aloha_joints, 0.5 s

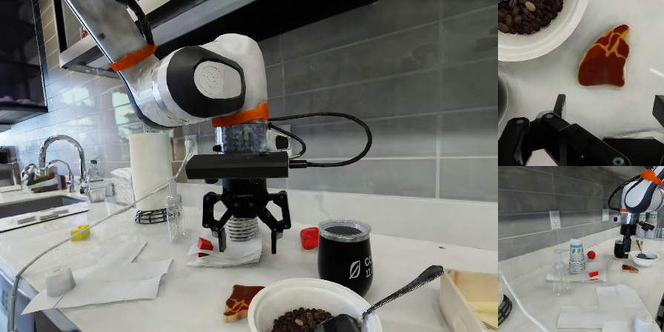R joints 3 -10 -7 -153 0 143 -39, 410 -18 82, 1 2 -100, -57 82 1, 83. Camera 130 -317 268, 70 71 -9, 71 -71 -6
[0.056, -0.182, -0.115, -2.678, 0.001, 2.501, -0.679, 0.99]

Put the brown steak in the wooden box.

[0.061, -0.160, -0.109, -2.672, -0.026, 2.522, -0.709, 1.00]
